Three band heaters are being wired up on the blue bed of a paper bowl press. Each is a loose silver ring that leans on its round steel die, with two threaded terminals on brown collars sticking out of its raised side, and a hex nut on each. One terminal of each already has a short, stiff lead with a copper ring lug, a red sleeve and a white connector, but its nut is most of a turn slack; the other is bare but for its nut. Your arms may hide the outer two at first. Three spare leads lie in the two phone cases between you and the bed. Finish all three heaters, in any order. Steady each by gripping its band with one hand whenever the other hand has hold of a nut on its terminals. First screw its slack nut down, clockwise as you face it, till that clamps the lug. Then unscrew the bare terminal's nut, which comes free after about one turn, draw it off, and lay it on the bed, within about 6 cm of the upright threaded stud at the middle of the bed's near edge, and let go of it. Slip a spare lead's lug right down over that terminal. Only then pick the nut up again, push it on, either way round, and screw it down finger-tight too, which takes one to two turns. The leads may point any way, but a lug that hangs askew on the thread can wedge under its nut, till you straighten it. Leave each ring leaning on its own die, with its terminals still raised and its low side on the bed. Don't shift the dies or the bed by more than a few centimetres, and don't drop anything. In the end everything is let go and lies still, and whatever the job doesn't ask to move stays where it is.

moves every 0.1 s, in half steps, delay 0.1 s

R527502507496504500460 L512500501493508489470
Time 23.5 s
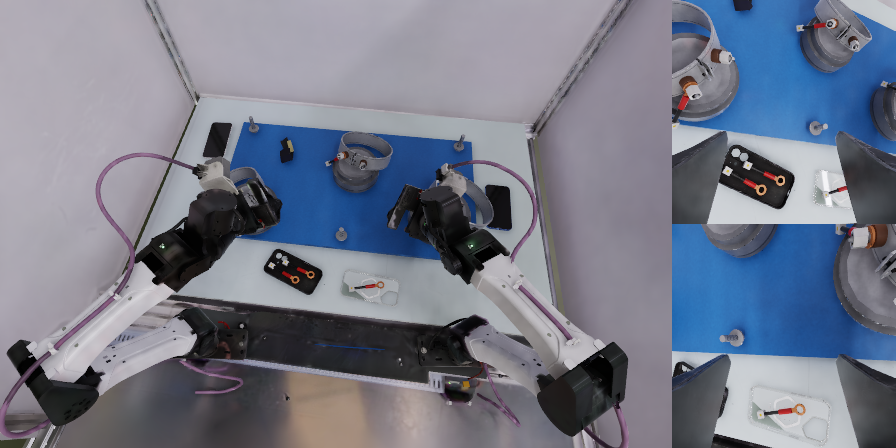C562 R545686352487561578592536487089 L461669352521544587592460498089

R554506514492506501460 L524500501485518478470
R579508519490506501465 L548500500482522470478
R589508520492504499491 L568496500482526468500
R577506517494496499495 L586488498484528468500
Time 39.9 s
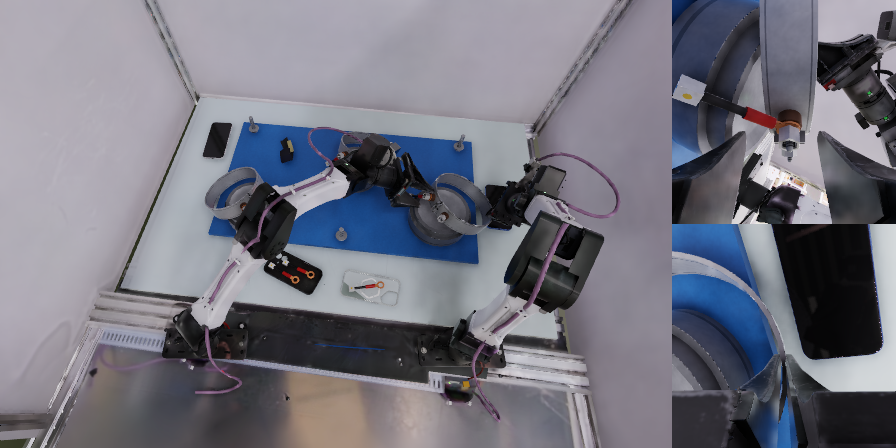C562 R610719372498581559587531461005 L562703377591542504541410513058

L500492500
hold
hold
hold
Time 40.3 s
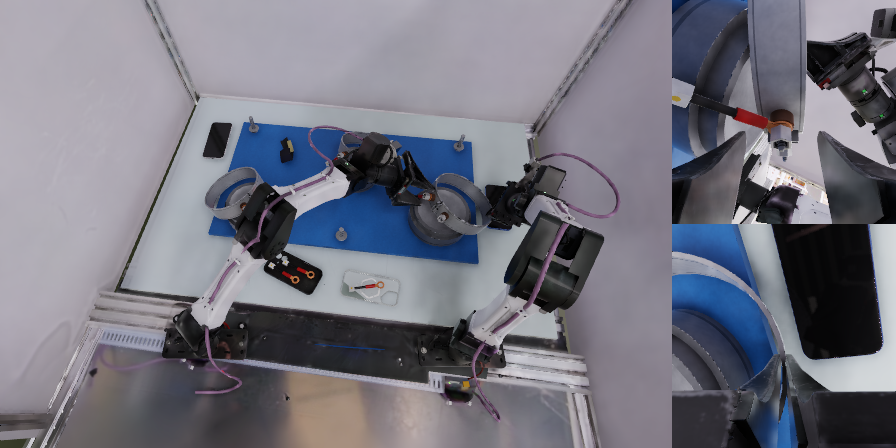C562 R610719372498581559587531461005 L562702377591541504540409512058

L498500498500498500460
L500498496500498500460
L500500496500500500460
L498500496500498502480
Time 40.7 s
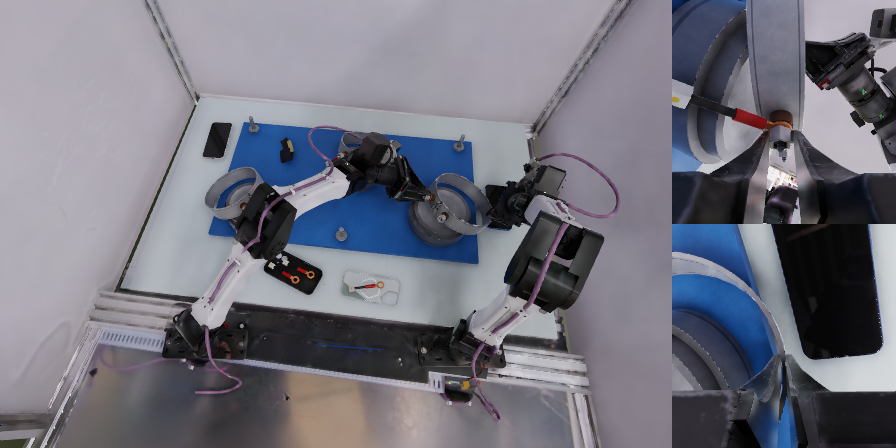C562 R610719372498581559587531461005 L562702377591541504540409513016

L496498498500498502485
L496498498500498500486
L496498498514506502486
L496498498531512502490
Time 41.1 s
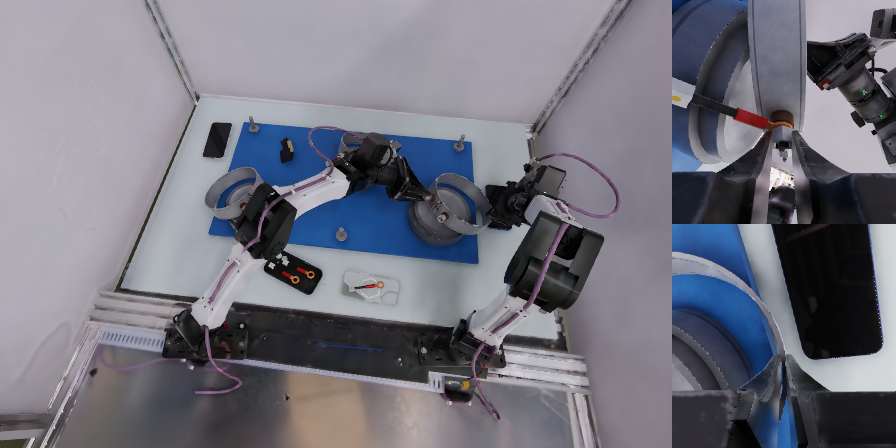C562 R610719372498581559587531461005 L562702377591541504540409512015

L498498498571528506490
L498496498606542507490
L498496498632554510490
L496498497645560513490
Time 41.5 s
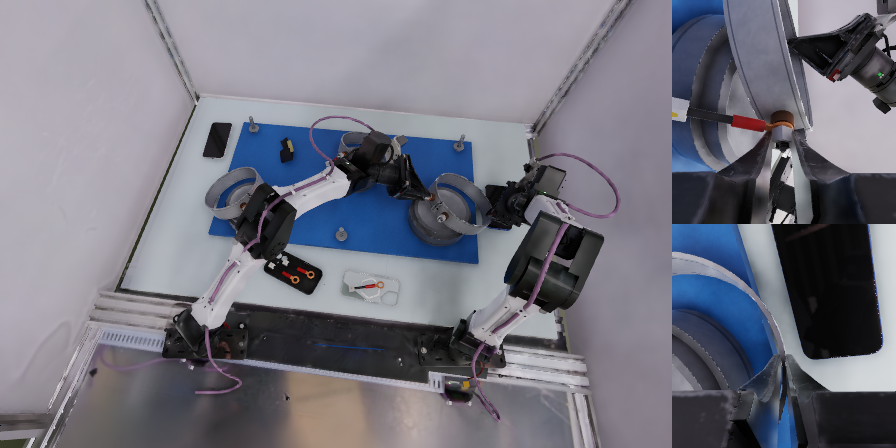C562 R610719372498581559587531461005 L563702377592539504538412472015

L496498497653560514490
L494500499657560515490
L492502499657560515490
L492504501659560515490
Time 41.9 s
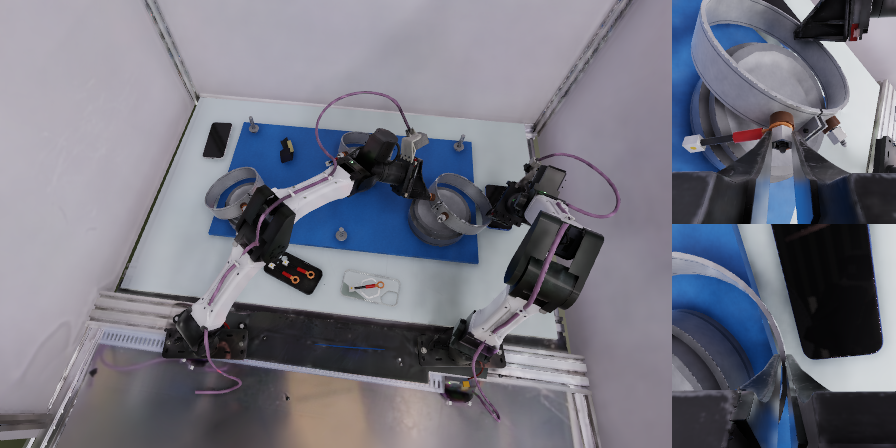C562 R610719372498581559587531461005 L563701376592538504522455413015

L492504501659560515490
L490504503659560513490
L491504505659560513490
L491504507659560513490
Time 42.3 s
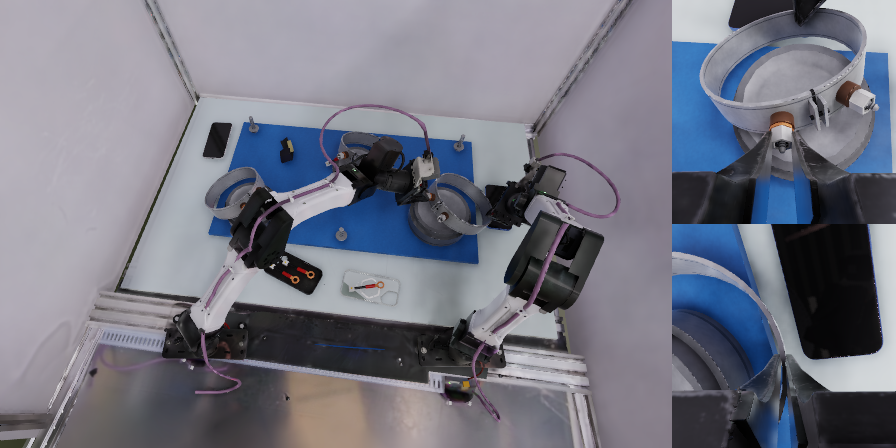C562 R610719372498581559587531461005 L563701375592538504490534406015

L491504509659560513490
L491504509663562515490
L493502509667564514490
L495500509673564514490
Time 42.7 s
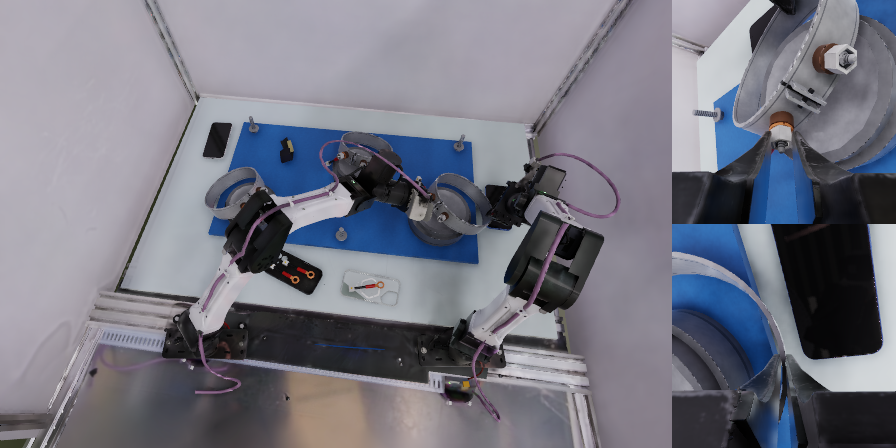C562 R610719372498581559587531461005 L563702374592539502469577444017

L495500505644554511490
L496500497616542508490
L495500491587530506490
L495500491559518505490
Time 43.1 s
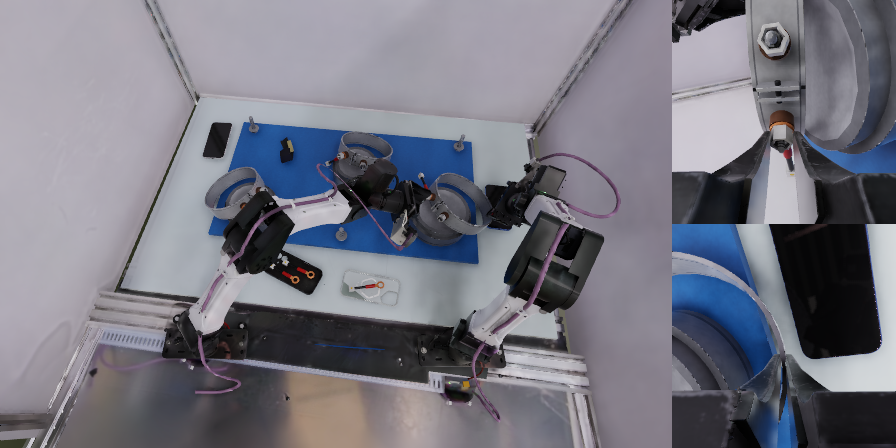C562 R610719372498581558586530460005 L563703374592539503461592501018

L493498493537510506490
L493498493521506506490
L493498493513502505490
L493498493509502505490
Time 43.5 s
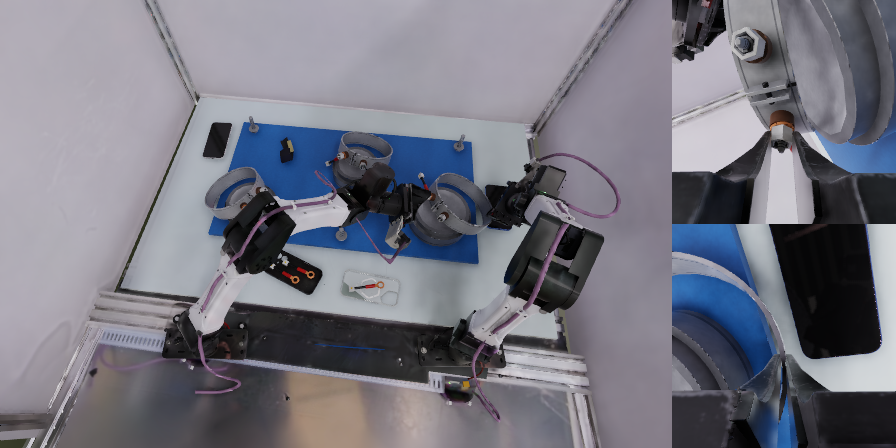C562 R610719372498581558586530460005 L563703374592539504461591515016

L493498493505500505490
L495498495
L495498495
L496498497
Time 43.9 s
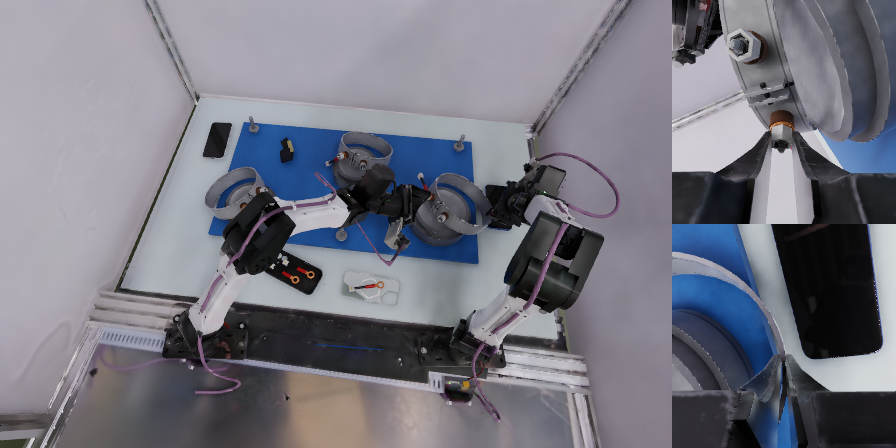C562 R609719372498581559587530461005 L562703374592540505460590518016

L498498496
hold
hold
hold
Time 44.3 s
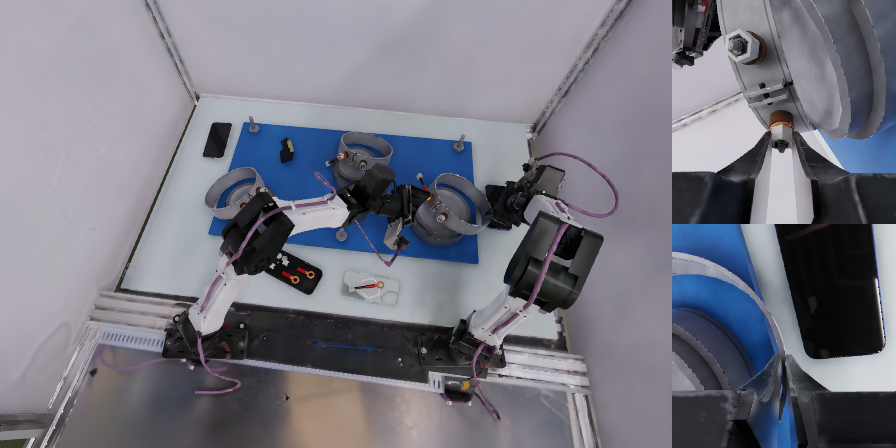C562 R609719372498581558587530461005 L562703374591541506459589518016

hold
L500498498498502498540
L500498498498502498540
L500498500486496498539
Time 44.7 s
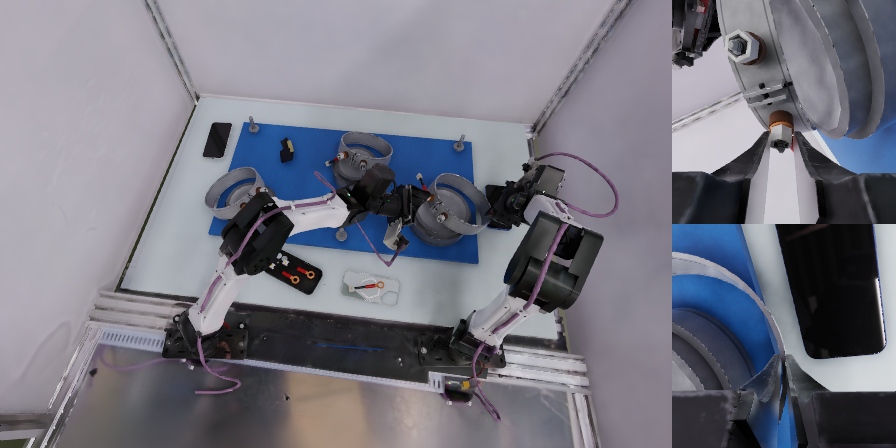C562 R609719372498581558587530461005 L562703373591542505458589517053

L500498504473488495506
L503500506461482495500
L505496505453478494500
L505492505451478494500
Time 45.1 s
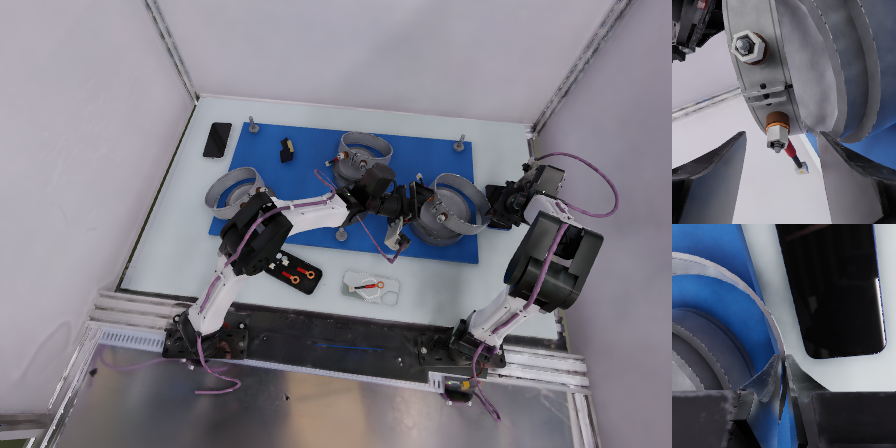C562 R609719372498581558587530461005 L561704373590543504457590502058

L507484509451476492500
L510476513453476492500
L510472515452474490500
L508476517450474490500
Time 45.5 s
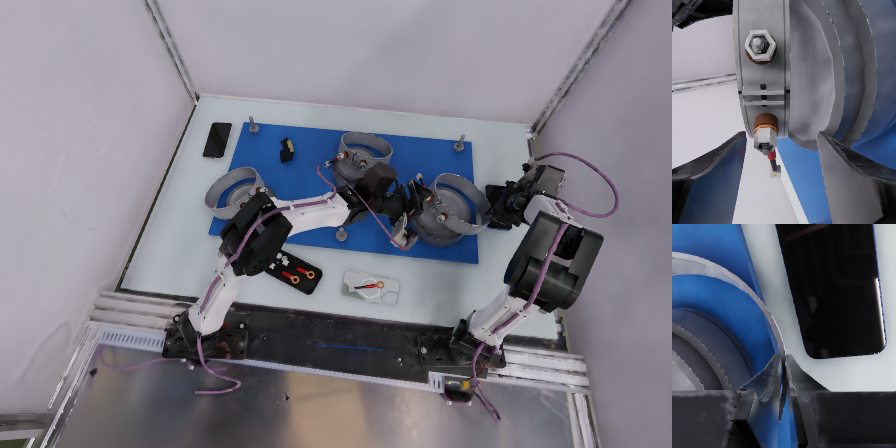C562 R609719372498581559587530461005 L561704372590543504459588476058

L504480520451474492500
L504482520451474492500
L506484517451474492500
L508488513449474492500
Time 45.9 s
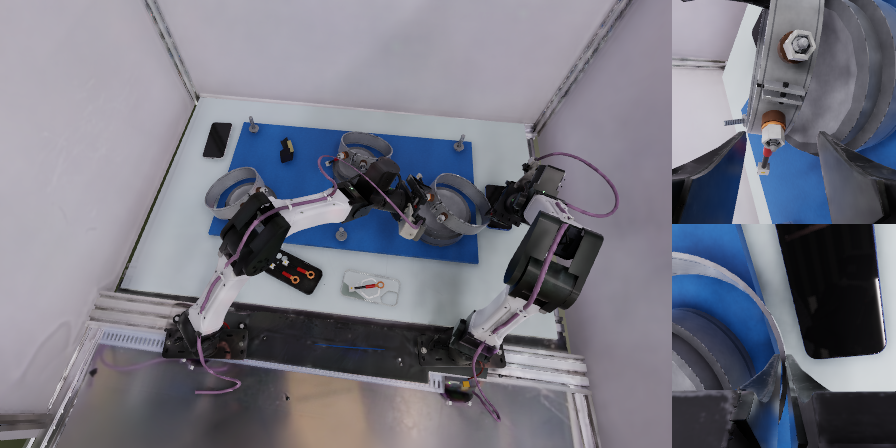C562 R609719372498581559587530461005 L561702372591542504465580452058

L506494513449474494500
L506496515463480494500
L506500515475486495500
L504506518487492495500
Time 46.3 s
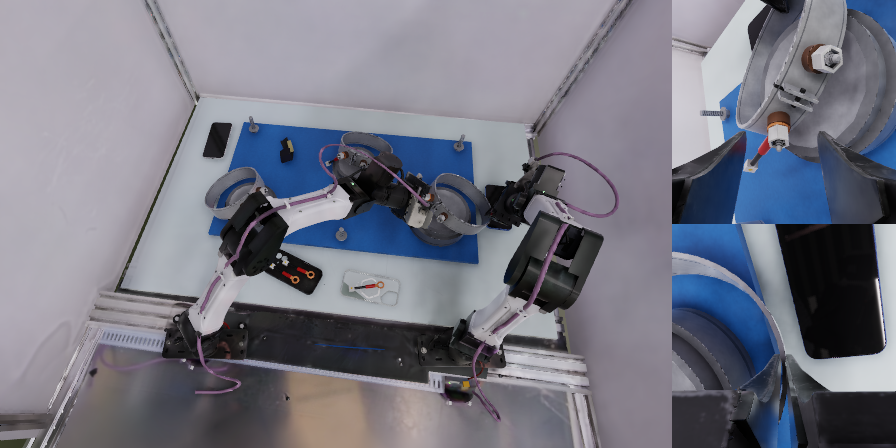C562 R609719372498581559587530461005 L562700372591542504471569434058

L506506517494494497500
L506504519
L506504519
L506504519
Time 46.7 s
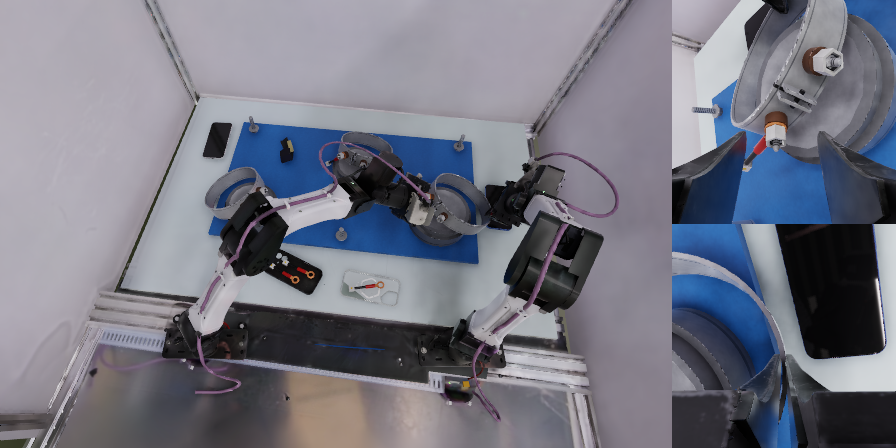C562 R609719372498581559587530461005 L562699372591541504473568431058

L504514518
L502520514
L499524510
L498516504
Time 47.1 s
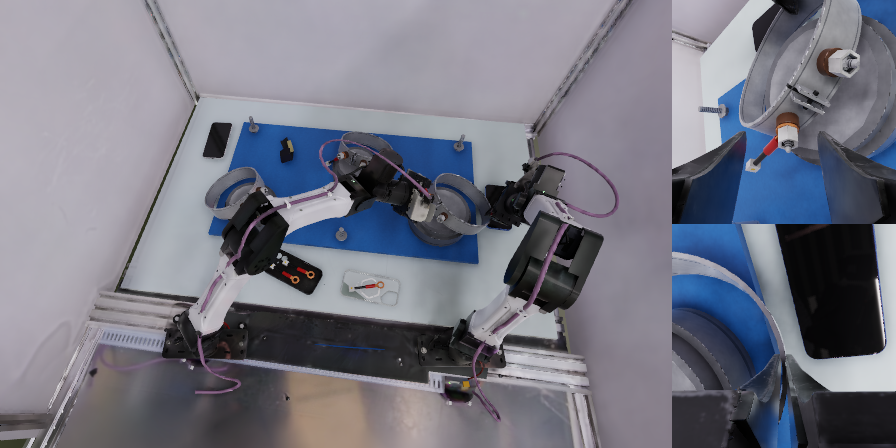C562 R609719372498581559587530461005 L562701374591541505474567431058

hold
L502496500
hold
hold
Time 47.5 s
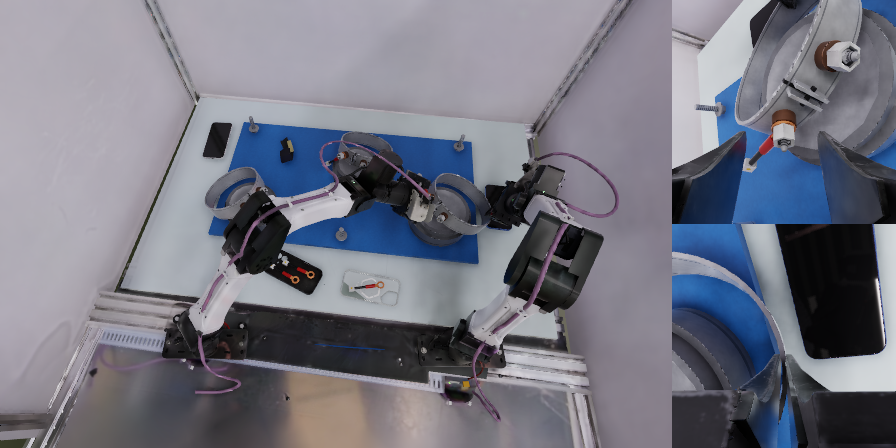C562 R609719372498581559587530461005 L562701374591541505474568431058

hold
L498500498496500500460
L498502498494498501460
L498502498494498501460
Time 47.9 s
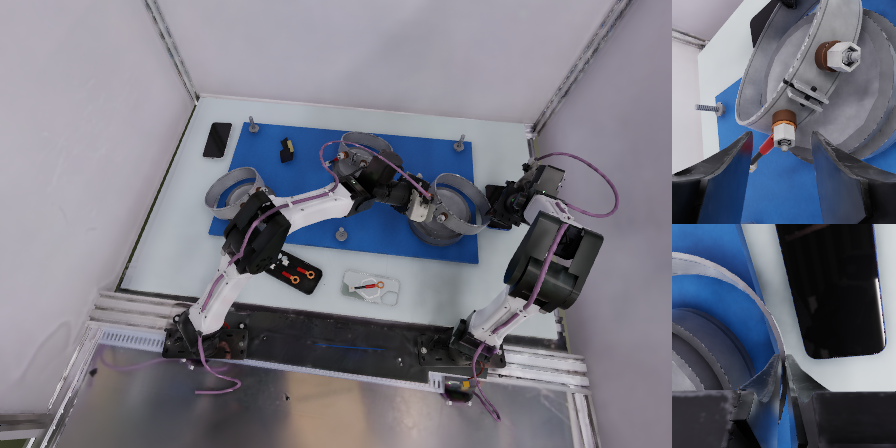C562 R609719372498581559587530461005 L562701374591541505474567431019

L498502500494498501481
L498500500496498500485
L498500500498498500486
L502500498512506501486
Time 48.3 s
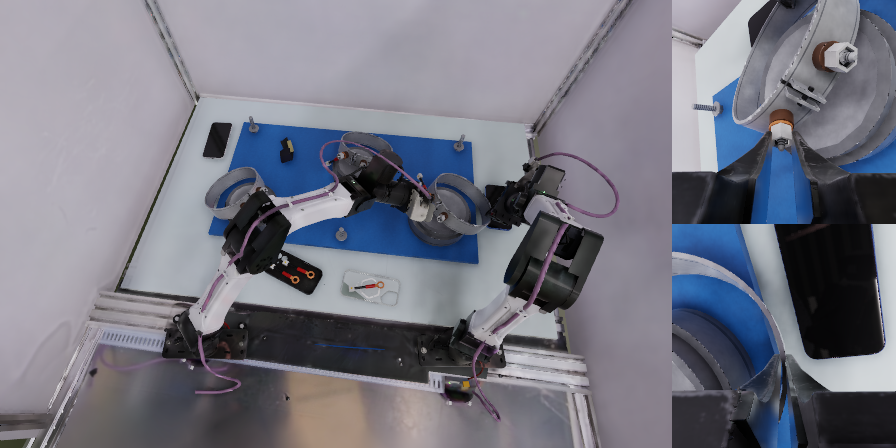C562 R609719372498581559587531461005 L562701374591541505474566430015

L503500494526512501490
L503500494563528505490
L501502494599542506490
L498502496606544507490
R496500502 L492502497598540508490
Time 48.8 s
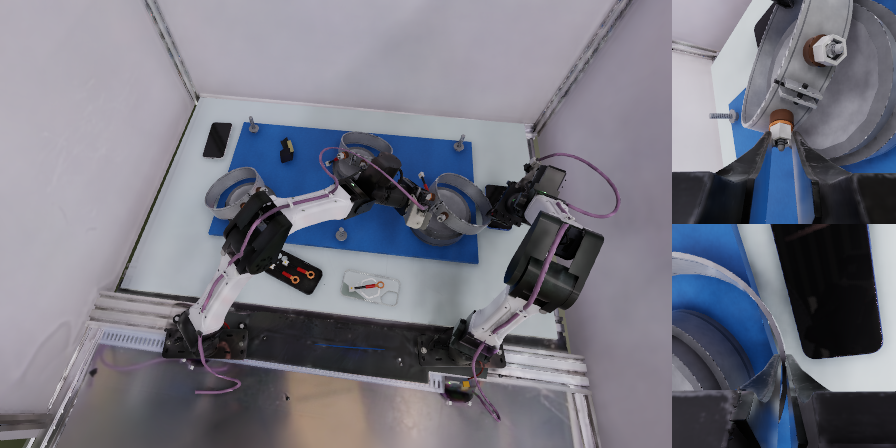C562 R610719372498581558586531460005 L563702374592539504468582453017

R496500502 L494500497569528508490
R496500502 L494500497549518506490
L493498495531512506490
L493498495523508505490
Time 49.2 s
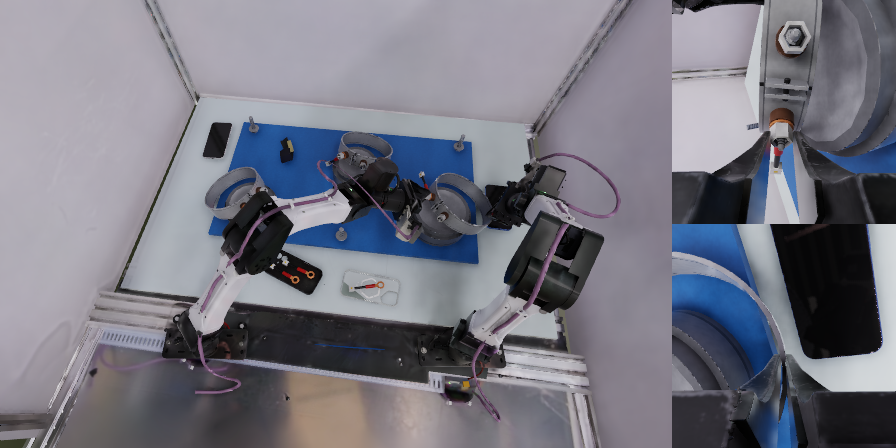C562 R610719372498581558586531460005 L563702375592539504463590476018

R496500502 L493498495519506504490
L493498495517504504490
L493498495513504505490
L496498497508502503490
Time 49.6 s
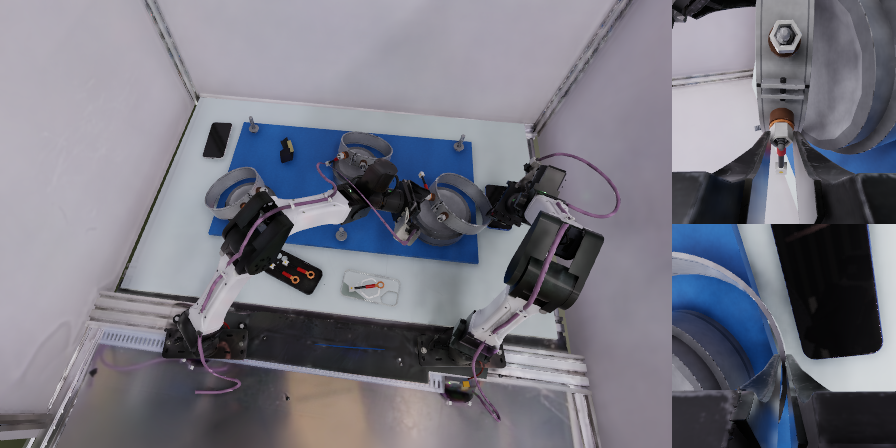C562 R609719373498581559587531461005 L562702374592539504462591482018

L496498497
L496498498
L496498498
hold
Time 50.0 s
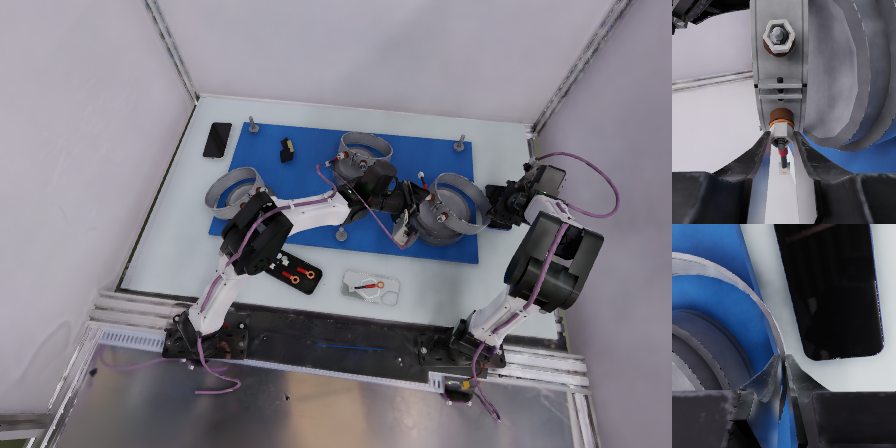C562 R609719373498581559587531462005 L562702374592540505461591486018

hold
hold
L498498500496498500540
L498498500496498500540
L500498500496498500537
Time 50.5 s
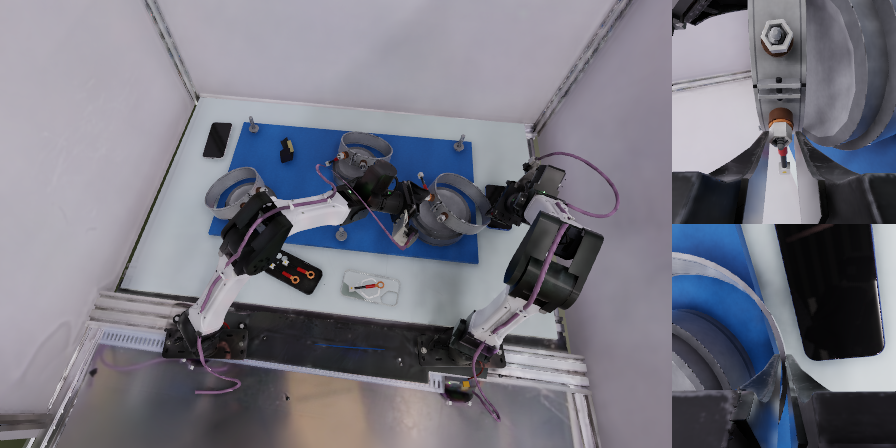C562 R609719373498581559587530462005 L561703374591542505459590485054

L504490503
L506488503
L507486505501500494500
L507486505501500494500
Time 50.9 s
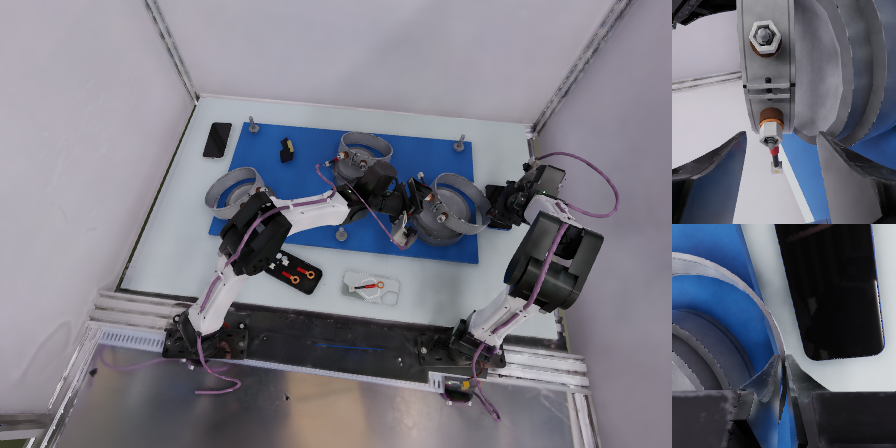C562 R609719373498581559587530462005 L561704373590543504458589484057

L492480503
L480474502
L471468497514492498500
L469462494527482503500
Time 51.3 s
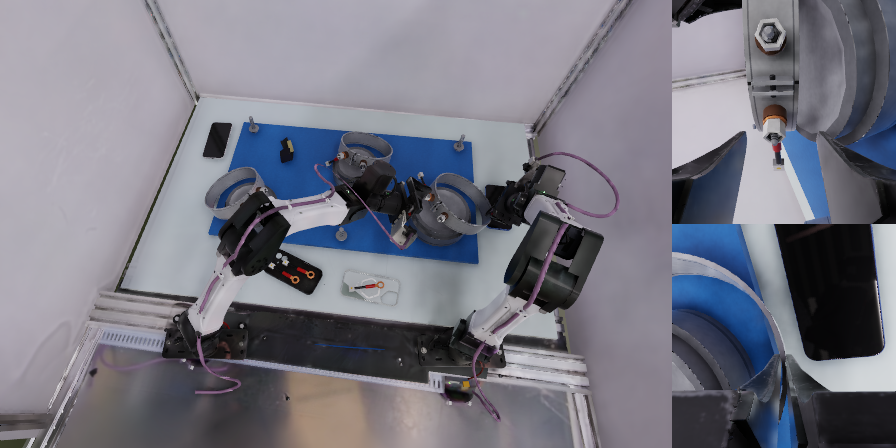C562 R609719373498581559587530462005 L559702373591542506459590484057

L472454487537474508500
L476450485546470511500
L494458468548470514500
L500470464551468518500
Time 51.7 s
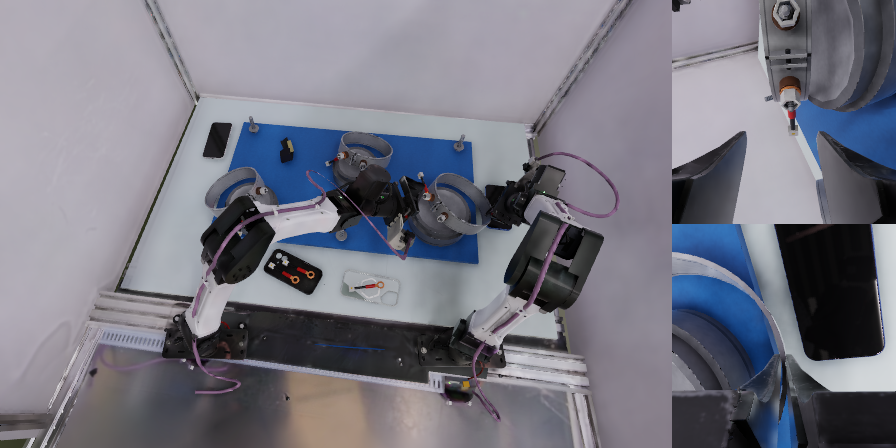C562 R609719373498581559587531462005 L554694370587543524457590493057

L513496460551466520500
L521518455549462522500
L531538456547462523500
L536552463543462523500
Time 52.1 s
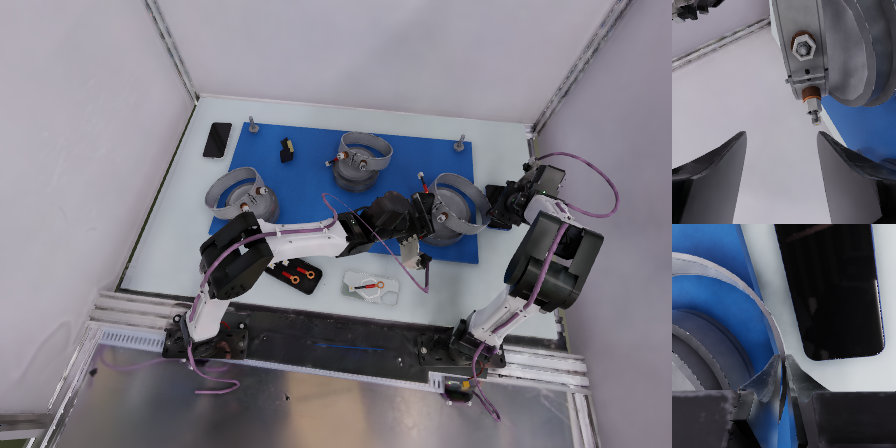C562 R609719373498581559587531462005 L559690360580541543451587507057

L532566482535466522500
L530566496531472522500
L523550507528480519500
L525536509526484515500
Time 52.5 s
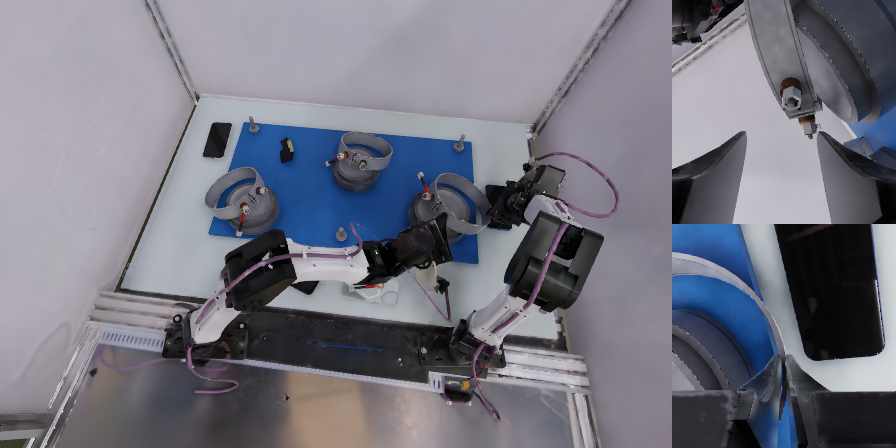C562 R609719373498581559587531461005 L565698355570541558441580513057

L527534503524490513500
L521534508518494512500
L517536508513496510500
L513532510509496507500
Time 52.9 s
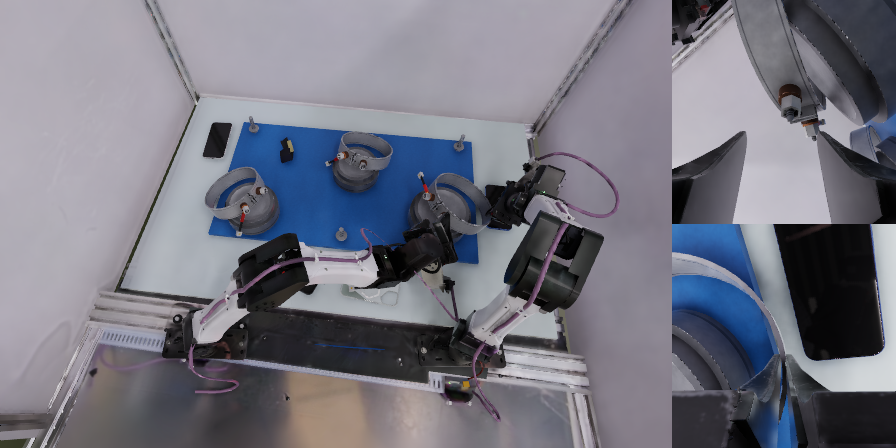C562 R609719373498581559587530461005 L567699356567540563439577517057

L515530510507498505500
L518532512505498505500
L518534514505498505500
L518538516505498507500
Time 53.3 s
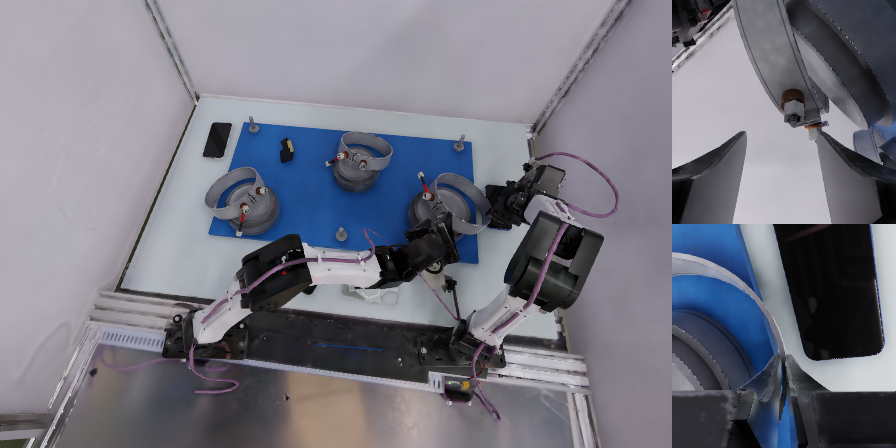C562 R609719373498581559587530461005 L569699356567538563440578517057

L512542513505498509500
L507542511503498510500
L503540512503498510500
L503538512503498510500
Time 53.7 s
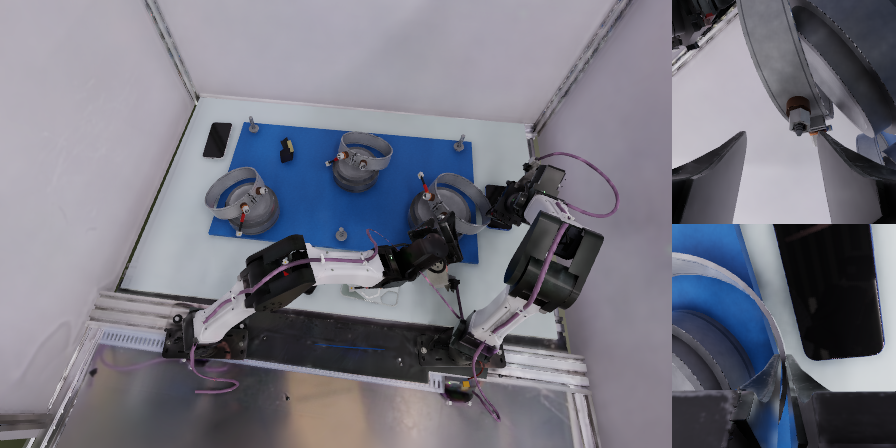C562 R609719373498581559587530461005 L570699357567538564440578517057

L503538512503498510500
L503538510503498510500
L499538510503498510500
L497526506503498506500
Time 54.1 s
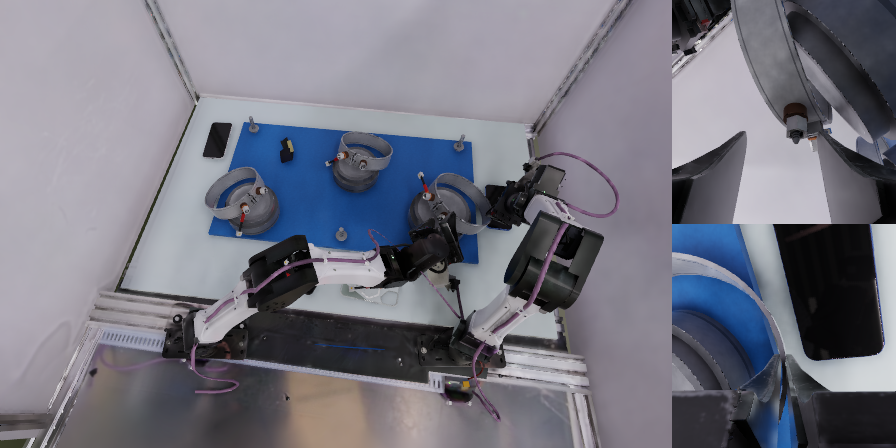C562 R609719373498581559587530461005 L570703358566539564438576518057

L498508504
L500494502
L500492500
L502492500
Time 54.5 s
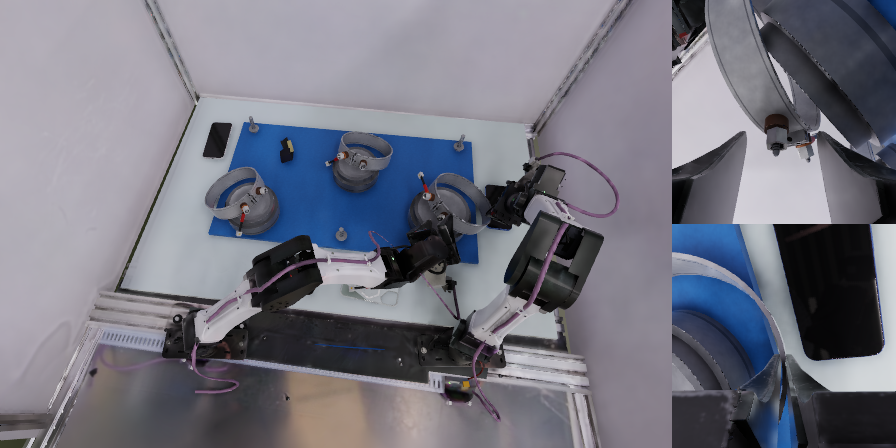C562 R609719373498581559587530461005 L570705358565540565436574518057

L502492500
L502494498
L500494498
L500496498
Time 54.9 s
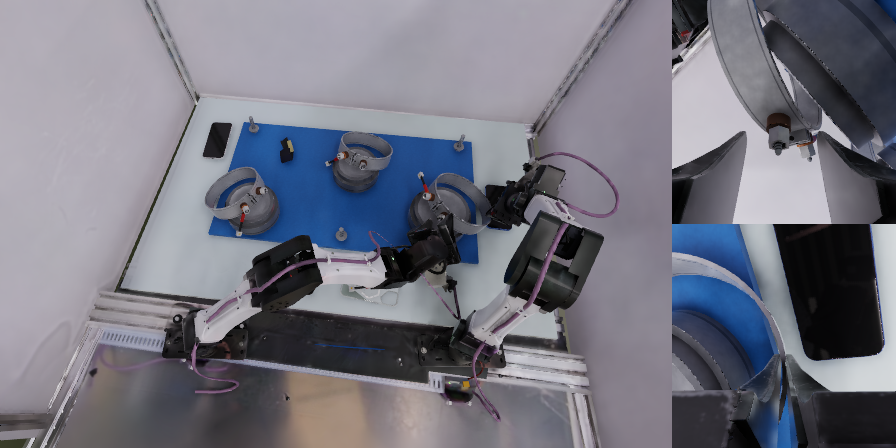C562 R609719373498581559587530461005 L570704358565539565437575518057

hold
hold
hold
L498496500498500500460
